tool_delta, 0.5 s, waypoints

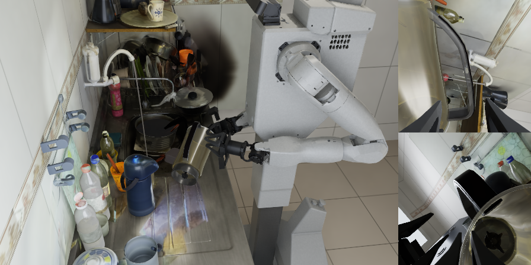R 35 931 1358, -66 -26 -71, -68 62 40, 10. L 36 910 1258, -94 0 35, -9 -97 -24, 45. Camera 1174, 0 56 83, 100 0 0

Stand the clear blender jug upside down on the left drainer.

R502498501501501500490 L490504496495500488493
